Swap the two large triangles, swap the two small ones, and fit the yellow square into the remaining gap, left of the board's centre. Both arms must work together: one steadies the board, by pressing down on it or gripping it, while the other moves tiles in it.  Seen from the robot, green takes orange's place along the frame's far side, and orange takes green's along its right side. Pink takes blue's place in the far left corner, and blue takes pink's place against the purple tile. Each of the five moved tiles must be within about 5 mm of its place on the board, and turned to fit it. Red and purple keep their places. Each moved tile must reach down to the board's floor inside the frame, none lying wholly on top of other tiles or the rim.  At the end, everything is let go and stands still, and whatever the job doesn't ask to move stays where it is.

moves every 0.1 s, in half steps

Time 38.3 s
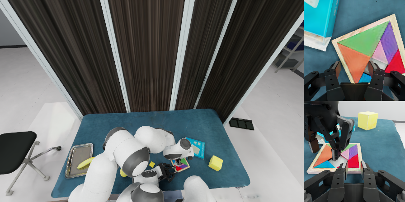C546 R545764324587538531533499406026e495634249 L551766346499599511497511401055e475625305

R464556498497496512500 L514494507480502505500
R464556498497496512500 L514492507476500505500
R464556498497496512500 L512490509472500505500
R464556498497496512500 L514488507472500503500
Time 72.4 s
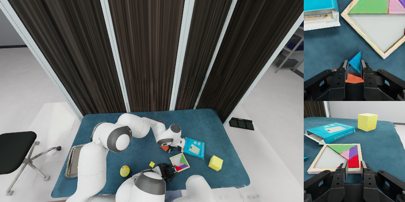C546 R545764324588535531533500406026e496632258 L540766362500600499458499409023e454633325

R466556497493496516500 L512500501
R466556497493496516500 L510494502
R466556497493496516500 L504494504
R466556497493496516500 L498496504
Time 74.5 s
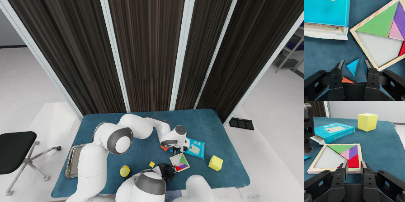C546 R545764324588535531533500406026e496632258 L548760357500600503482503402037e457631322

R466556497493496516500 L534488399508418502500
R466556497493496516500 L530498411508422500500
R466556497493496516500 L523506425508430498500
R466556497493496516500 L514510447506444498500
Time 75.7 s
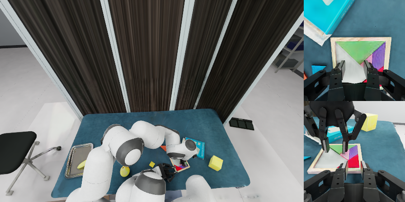C546 R545764324588535531533500406026e496632258 L555764341497600508533509406037e469628313

R466556497493496516500 L492492492
R466556497493496516500 L494494494
R466556497493496516500 L498496496
R466556497493496516500
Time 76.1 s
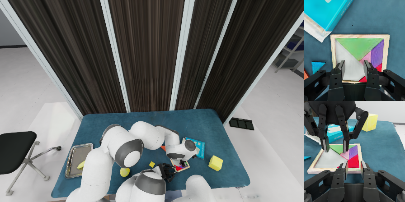C546 R545764324588535531533500406026e496632258 L554762340497600509534509406037e469626311

R466556497493496516500
R466556497493496516500 L502504500
R466556497493496516500 L502504502
R466556497493496516500 L502504500
R466556497493496516500 L502504500
R466556497493496516500 L502504500
R466556497493496516500 L502504500
R466556497493496516500 L502504500
R466556497493496516500 L502504500
R466556497493496516500 L502504500
R466556497493496516500 L502504500
R466556497493496516500 L502504500
R466556497493496516500 L502504500
R466556497493496516500 L502504500
R466556497493496516500 L504508500
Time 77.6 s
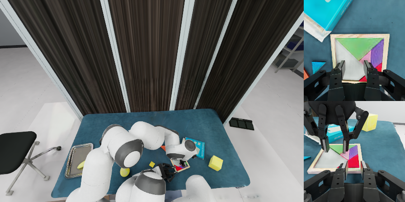C546 R545764324588535531533500406026e496632258 L554763340497600509534509406037e469626311

R466556497493496516500 L504510502
R466556497493496516500 L504512502
R466556497493496516500 L506514504
R466556497493496516500 L506514506
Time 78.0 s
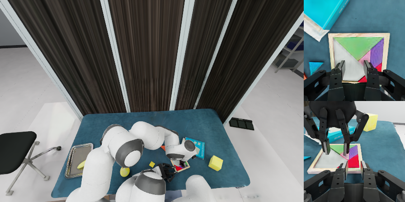C546 R545764324588535531533500406026e496632258 L554764339497600508534508406037e469627312

R466556497493496516500 L508514506
R466556497493496516500 L510510506
R466556497493496516500 L510506508
R466556497493496516500 L510506508
R466556497493496516500 L510506508
R466556497493496516500 L510506506
R466556497493496516500 L510506506
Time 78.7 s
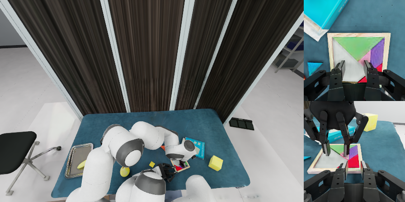C546 R545764324588535531533500406026e496632258 L554765339497600507534508406037e469627312

R466556497493496516500 L510506506
R466556497493496516500 L508506506
R466556497493496516500 L504506504
R466556497493496516500 L504506504
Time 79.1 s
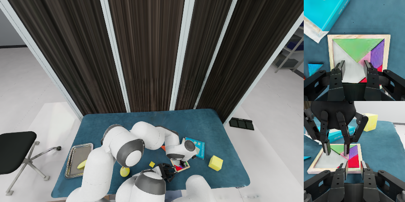C546 R545764324588535531533500406026e496632258 L555765339497600508534508406037e470627312

R466556497493496516500 L498506506
R466556497493496516500 L494506508
R466556497493496516500 L485506511
R466556497493496516500 L477506515
R466556497493496516500 L469506519
R466556497493496516500 L461506522
R466556497493496516500 L453506526
R466556497493496516500 L445504530
R466556497493496516500 L445504530
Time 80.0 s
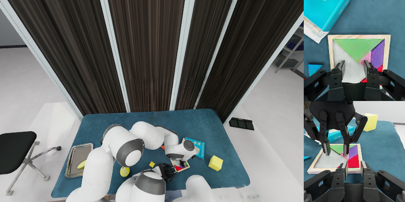C546 R545764324588535531533500406026e496632258 L555765340499600507534507406037e469627313

R466556497493496516500 L445504528
R466556497493496516500 L445504526
R466556497493496516500 L447504524
R466556497493496516500 L449484520
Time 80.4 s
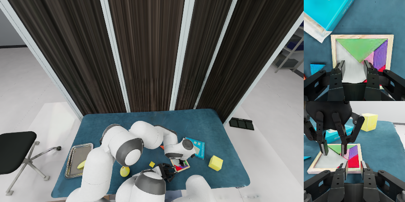C546 R545764324588535531533500406026e496632258 L554765341499600507534507406037e469627313

R466556497493496516500 L449464518
R466556497493496516500 L451464516
R466556497493496516500 L454466510
R466556497493496516500 L464470490498500504500
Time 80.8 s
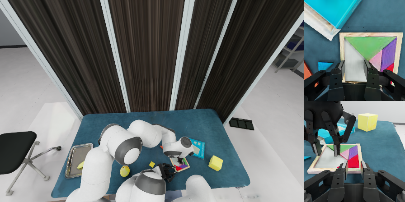C546 R545764324588535531533500406026e496632258 L551764345499600508534507406037e467627314

R466556497493496516500 L473472475494500502500
R466556497493496516500 L477472467492500502500
R466556497493496516500 L480472465490500500500
R466556497493496516500 L479474467490500500500
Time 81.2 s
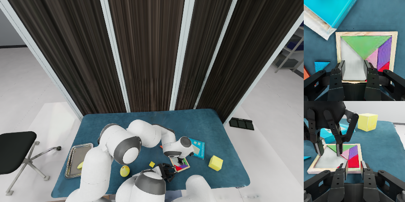C546 R545764324588535531533500406026e496632258 L552764342500600505534504406037e466627314

R466556497493496516500 L479476467488500499500
R466556497493496516500 L479478471490500500500
R466556497493496516500 L479480475492498502500
R466556497493496516500 L479482479494498502500
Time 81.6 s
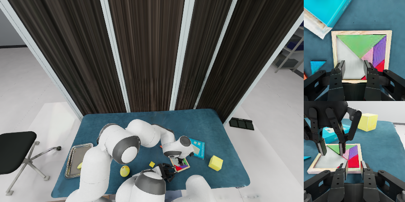C546 R545764324588535531533500406026e496632258 L552763341501600502534501406037e465627314

R466556497493496516500 L479482481
R466556497493496516500 L479482483
R466556497493496516500 L479482483
R466556497493496516500 L479482483
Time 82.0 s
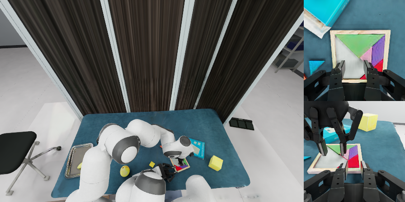C546 R545764324588535531533500406026e496632258 L552763340501600500534500406037e465626314

R466556497493496516500 L479482487
R466556497493496516500 L482484493
R466556497493496516500 L486486499
R466556497493496516500 L492488502
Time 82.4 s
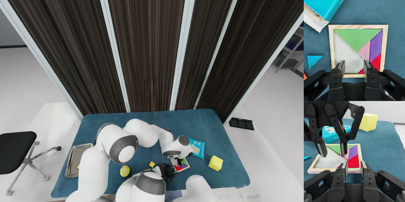C546 R545764324588535531533500406026e496632258 L550762338500600499534499406037e463625314

R466556497493496516500 L496492500
R466556497493496516500
R466556497493496516500
R466556497493496516500 L504504500
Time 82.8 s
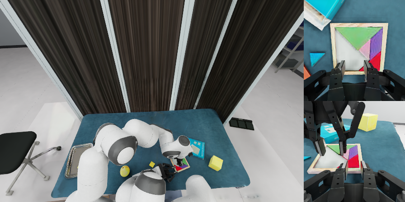C546 R545764324588535531533500406026e496632258 L549761338500600500534500406037e463624313

R466556497493496516500 L504504500
R466556497493496516500 L506504500
R466556497493496516500 L506504500
R466556497493496516500 L506504500
R466556497493496516500 L506504500
R466556497493496516500 L506504500
R466556497493496516500 L504504502
R466556497493496516500 L504504502
R466556497493496516500 L504504504
R466556497493496516500 L504504504
R466556497493496516500 L504504504
R466556497493496516500 L514506507504500500500
R466556497493496516500 L520508507506500502500
